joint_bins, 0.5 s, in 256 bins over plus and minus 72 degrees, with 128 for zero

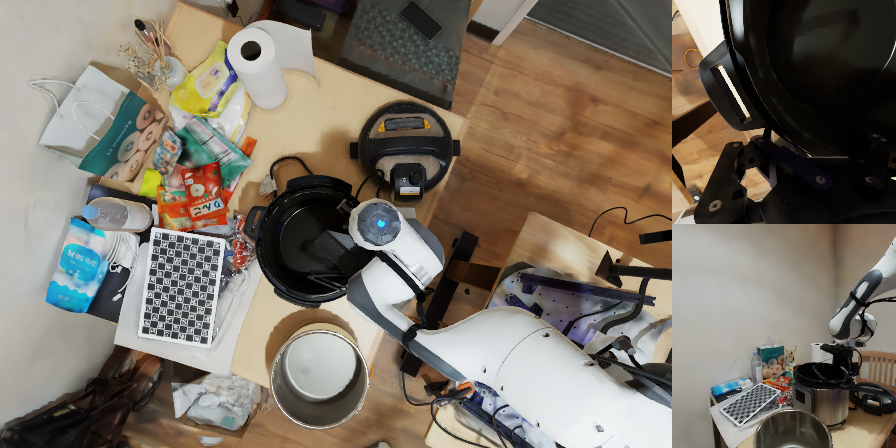R joints 17 13 -30 -130 11 141 87, 524 -128 201, 1 -1 -100, 95 -31 1, 88. Camera 576 -73 1238, 1 -3 -100, -91 -41 0

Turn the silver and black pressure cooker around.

131 126 128 125 126 130 146 254
